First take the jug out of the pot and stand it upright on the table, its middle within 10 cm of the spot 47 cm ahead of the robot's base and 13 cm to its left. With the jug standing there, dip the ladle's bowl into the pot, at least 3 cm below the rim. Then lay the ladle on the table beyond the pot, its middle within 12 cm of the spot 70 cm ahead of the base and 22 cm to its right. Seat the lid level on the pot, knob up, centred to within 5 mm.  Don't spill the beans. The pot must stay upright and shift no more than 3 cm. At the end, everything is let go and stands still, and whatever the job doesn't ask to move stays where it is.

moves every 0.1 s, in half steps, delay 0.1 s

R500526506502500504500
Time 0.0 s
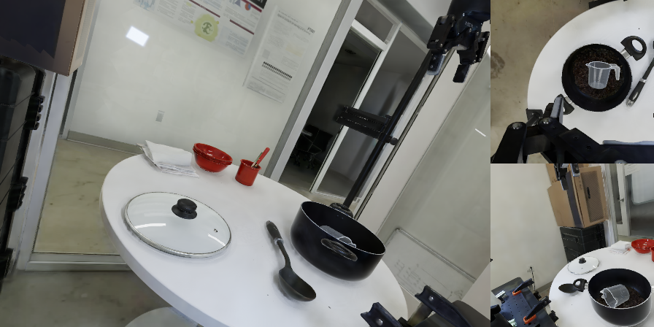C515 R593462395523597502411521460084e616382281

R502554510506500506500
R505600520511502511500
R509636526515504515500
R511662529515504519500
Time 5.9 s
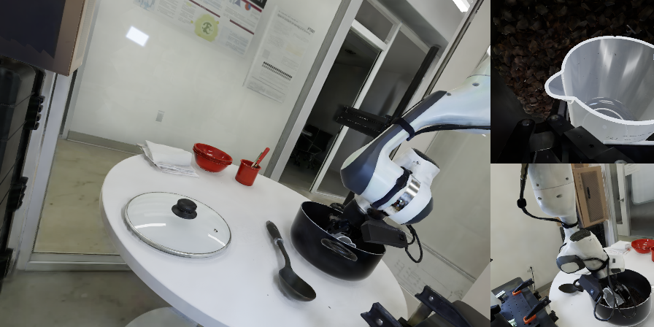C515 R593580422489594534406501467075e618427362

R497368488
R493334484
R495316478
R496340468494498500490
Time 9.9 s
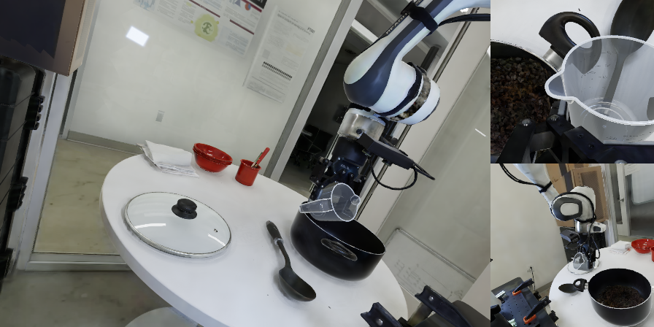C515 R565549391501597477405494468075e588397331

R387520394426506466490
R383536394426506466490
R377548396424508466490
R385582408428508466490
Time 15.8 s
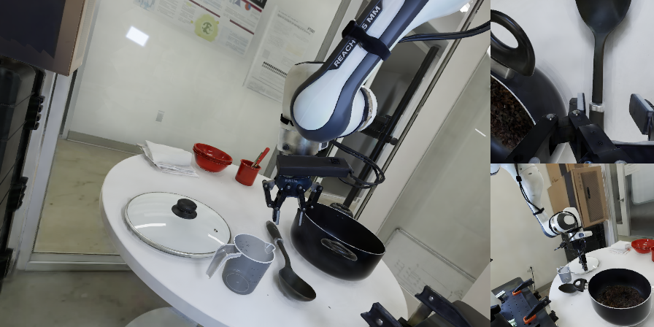C515 R551564393532595502405532493045e563410328

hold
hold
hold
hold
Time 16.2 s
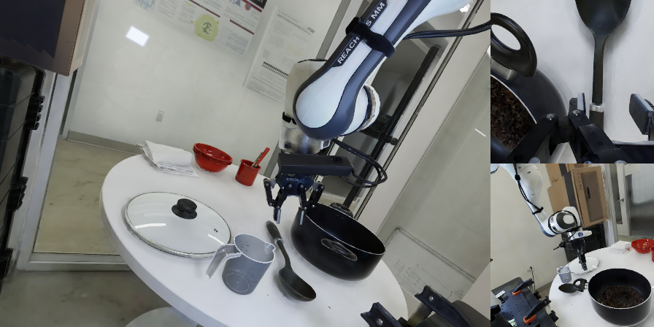C515 R551563392531595502405531493045e563409328

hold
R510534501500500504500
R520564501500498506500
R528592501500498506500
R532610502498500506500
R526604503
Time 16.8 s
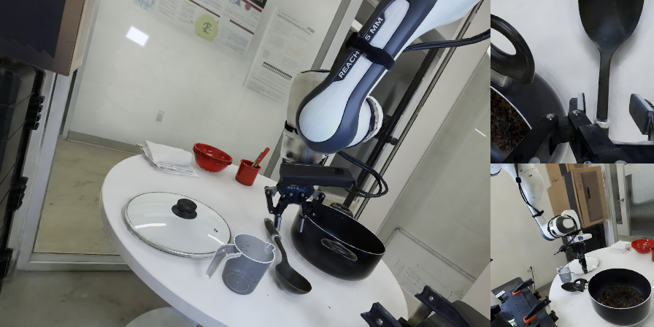C515 R554569392529596504405529494045e562412329

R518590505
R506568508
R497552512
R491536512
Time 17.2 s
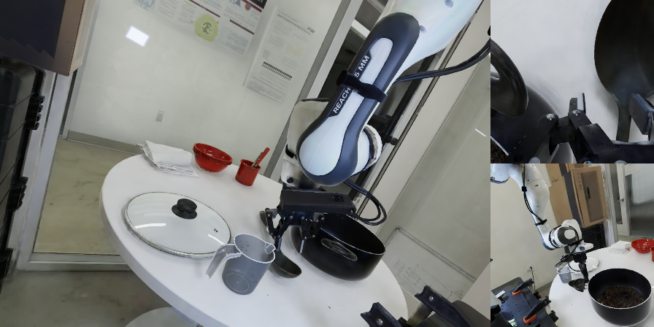C515 R558580391529596504405529494045e560418334

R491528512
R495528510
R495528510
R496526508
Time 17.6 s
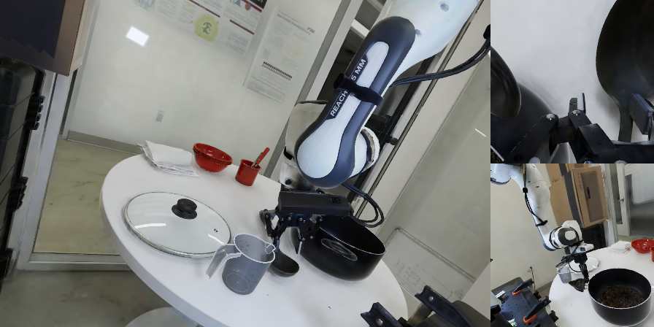C515 R558580391528596504404529494045e559420335

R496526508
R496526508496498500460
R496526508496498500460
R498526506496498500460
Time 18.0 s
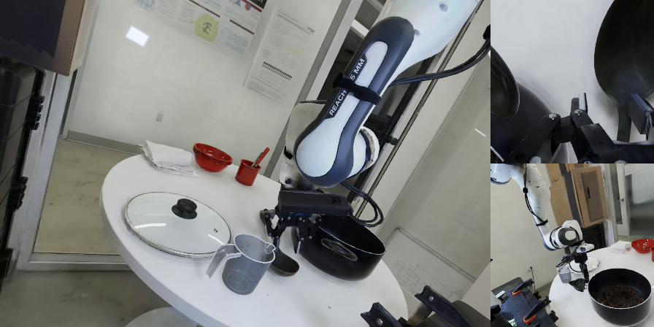C515 R557580392528596504404528494037e559420335

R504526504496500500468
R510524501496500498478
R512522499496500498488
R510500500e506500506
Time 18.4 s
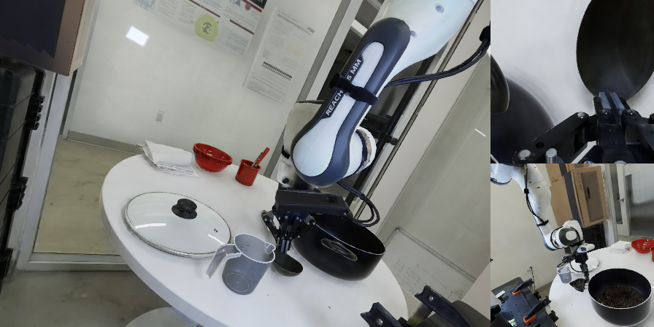C515 R556581392527596504404527493001e559420336

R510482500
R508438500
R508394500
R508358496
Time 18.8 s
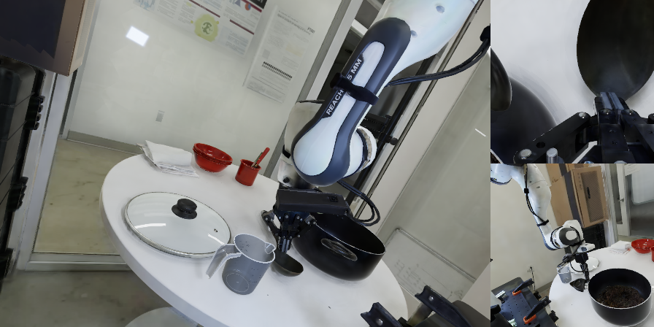C515 R556580393527596504404527494000e560419335

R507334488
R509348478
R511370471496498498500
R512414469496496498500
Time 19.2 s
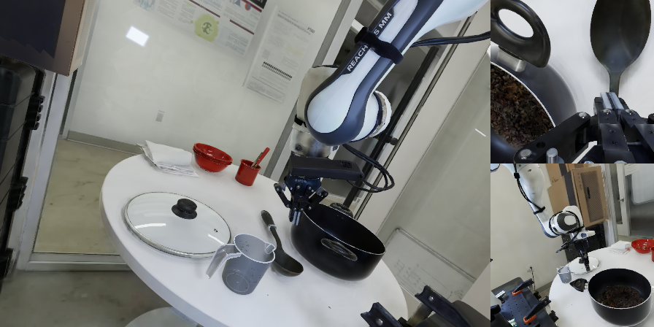C515 R556561396526596504404527495000e567407329

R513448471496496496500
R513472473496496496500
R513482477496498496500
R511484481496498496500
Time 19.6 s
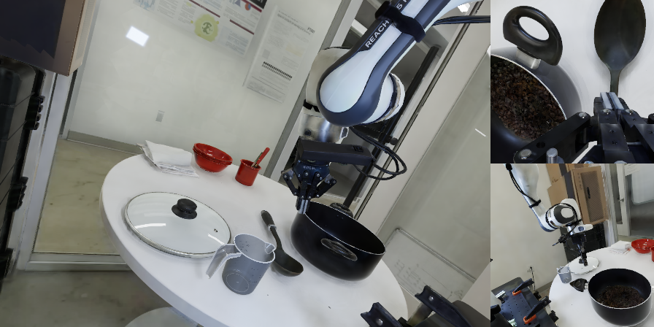C515 R556555394526597503404526494000e571402326

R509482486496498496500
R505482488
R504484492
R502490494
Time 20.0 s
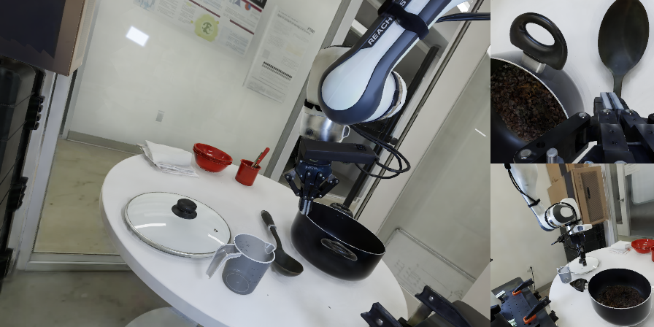C515 R557554393527596502404527493000e572401325

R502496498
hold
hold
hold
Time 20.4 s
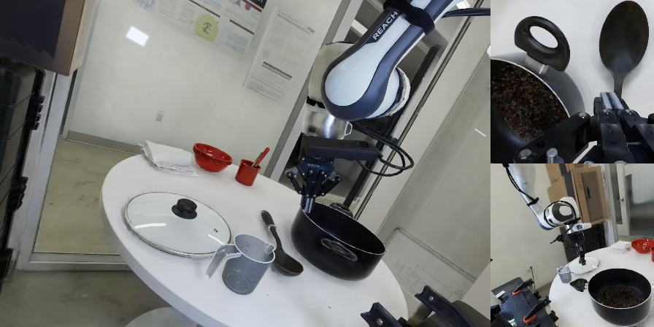C515 R557552392528596501404528493000e573400324

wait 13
R498500504
hold
hold
hold
hold
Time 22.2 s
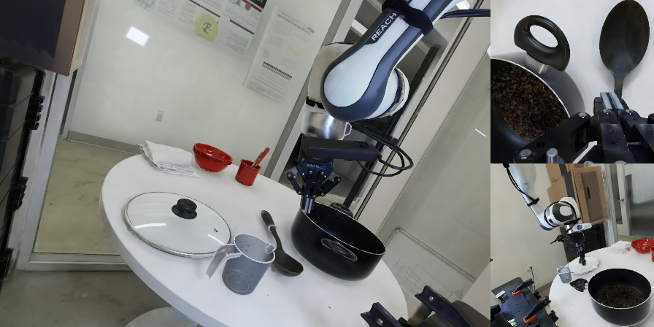C515 R557553392528596502404528493000e572400324

hold
R495506516500500500540
R488512535500500498540
R477524569500500496540
R467534596500500496533
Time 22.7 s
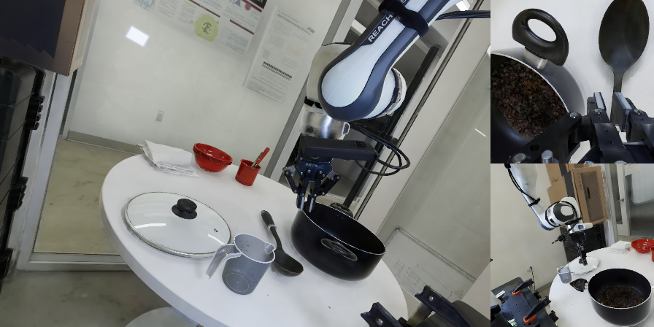C515 R556553395528596503404528493017e571402325

R458546618498500494523
R451554633498502494514
R450556625496502494505
R452554613496502494500
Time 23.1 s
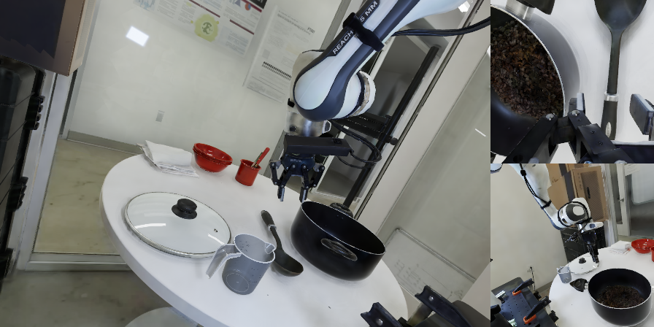C515 R552557412530595504405531493046e566411333

R458548588
R463538570
R472526541
R479516521
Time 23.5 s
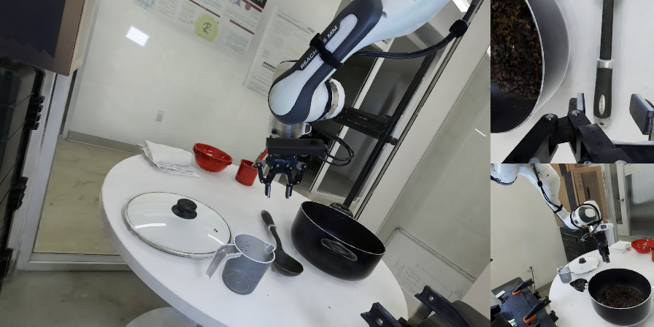C515 R548562425533594504406533493046e562422340

R484508507
R488504499
R490502495
R492502492
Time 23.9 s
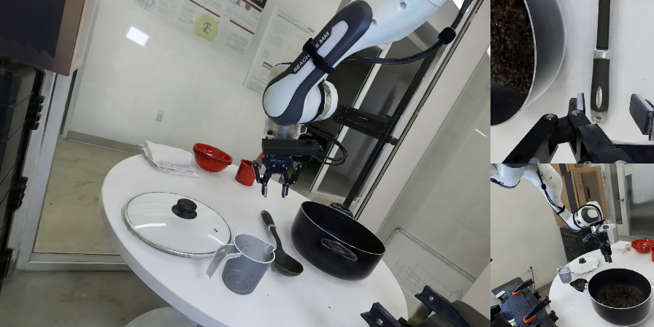C515 R546564428533594504406534493046e562425342

R494502494
R496502496
hold
hold
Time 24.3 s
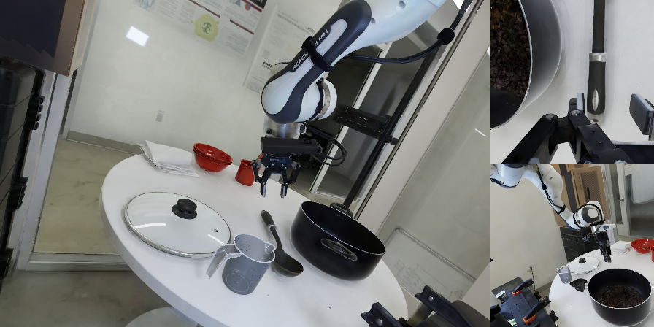C515 R545564427532595502406532493046e562426342

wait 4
R510530503
R520562505500498502500
R528588507
R531604510
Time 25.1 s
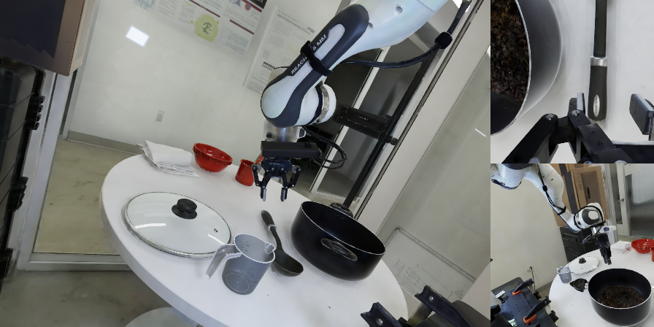C515 R547568426533594501406533493046e562428344

R525594513504498504500
R517576515504498504500
R505552514504498504500
R499534514506498506500
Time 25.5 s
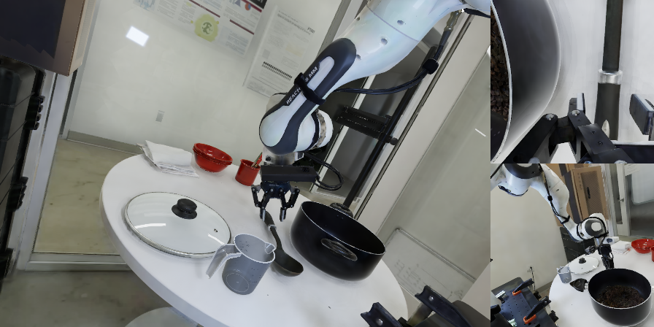C515 R552581426533594500406533493046e561436348

R495518514506498506500
R495510512504498504500
R495504510
R494502508
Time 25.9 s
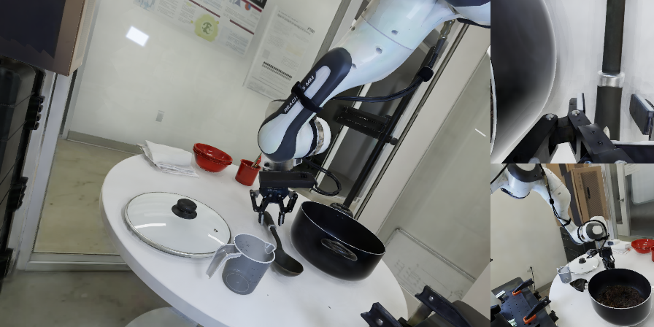C515 R553584427532595500406532493046e561438349

R496502506
R496502506
R496502506504500504460
R498502504504500502460
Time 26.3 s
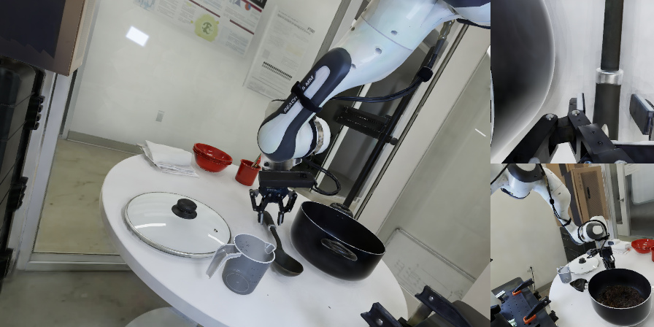C515 R552584428532595501405532493044e561438349

R500502502502500502460
R502500498500500500468
R502500498500500500474
R502500498500500500474
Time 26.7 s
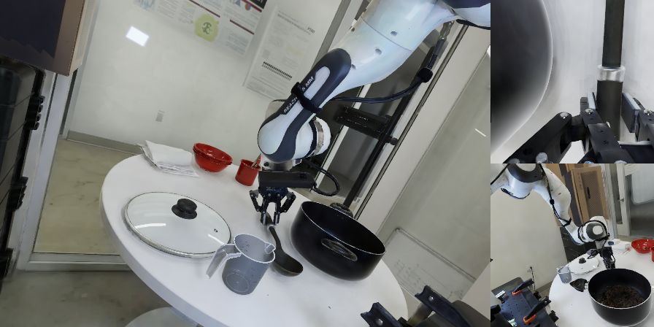C515 R552584428531595502405531493026e561438349

R502482498500500500474
R502466498
R502420498
R502376496
R506342492
R513324481
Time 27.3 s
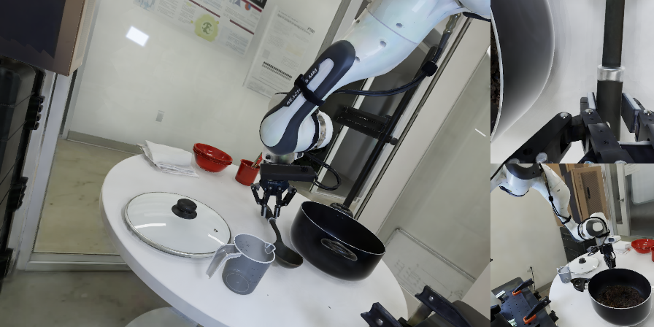C515 R550578431529596504405529493026e562434348

R517342473496500494490
R518368467496500494490
R518414465496498492490
R520450467496498492490
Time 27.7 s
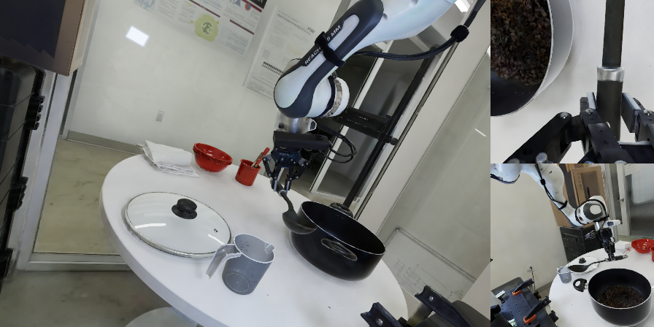C515 R549558432527596504404528494026e566422343

R521472471496498490490
R521482475498498490490
R519480479498498490490
R517478481498500492490
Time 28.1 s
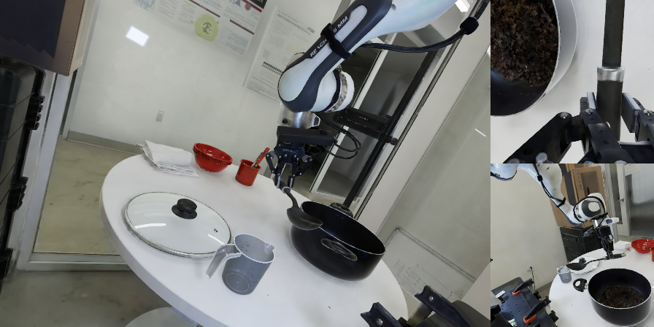C515 R550555430528596503404528493026e567419342

R511478485498500494490
R507482490
R504488494
R502496496
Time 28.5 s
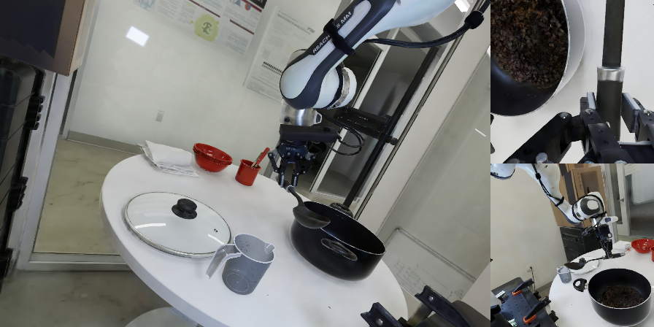C515 R552553428531595502405531492026e567417340

hold
R500504502
R498504502
R498504504
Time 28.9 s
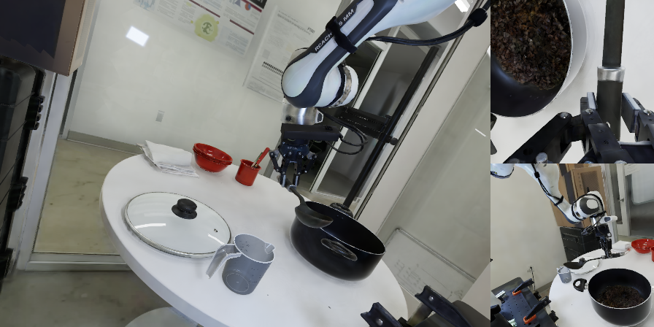C515 R552552427531595502405531492026e567416340

R498504504
R498504504
R498504504
R498504504
R498504504
R498504504
R498504504
R498504504
R498504504
R498502504
R498502504
R496502504
R496500504
R502496510502488500490
R509490516502476500490
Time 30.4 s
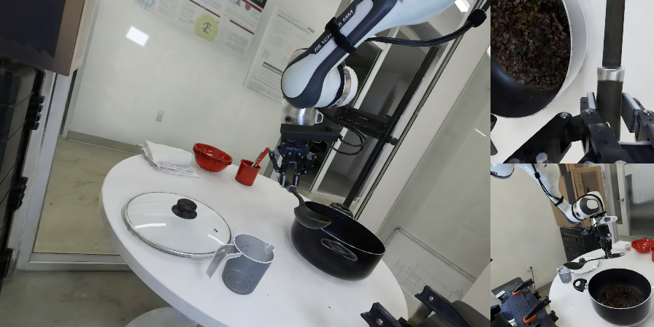C515 R552553428531595502405531492026e567416340

R521482525500454500490
R531474528498436502490
R544466530498424502490
R549460524496418504490
